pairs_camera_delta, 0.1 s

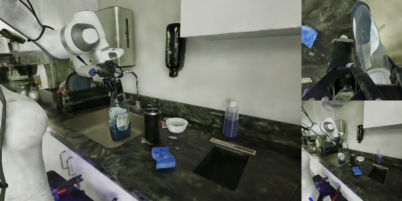R -145 -10 723, 27 87 42, -60 -19 78, 42. Camera 401, -2 -96 -27

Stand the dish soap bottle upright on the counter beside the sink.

position x=+26 y=+9 z=-30 rotation rx=+0.5 ry=-1.7 rz=-1.1 grip=-41
